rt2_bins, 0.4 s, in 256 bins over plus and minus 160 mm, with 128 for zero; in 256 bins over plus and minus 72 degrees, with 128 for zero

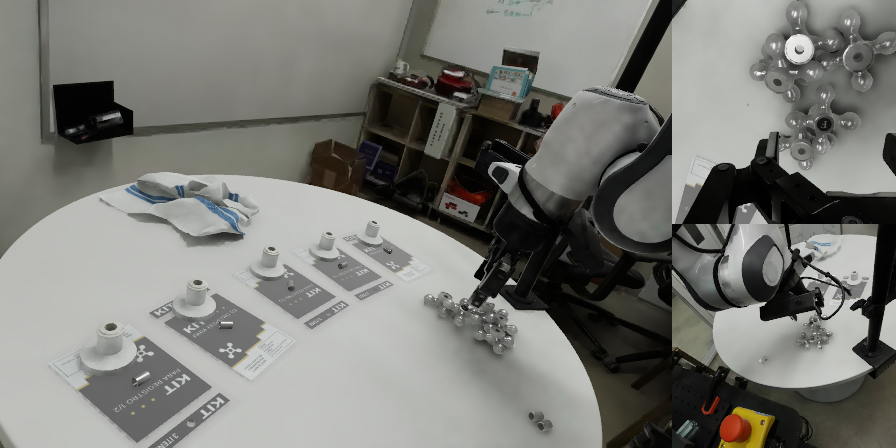R 469 -231 67, 16 -9 -98, -23 97 -13, 77. Camera 380 460 403, 43 -81 -41, -80 -55 25

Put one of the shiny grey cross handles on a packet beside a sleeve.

0 133 126 112 128 128 128 29
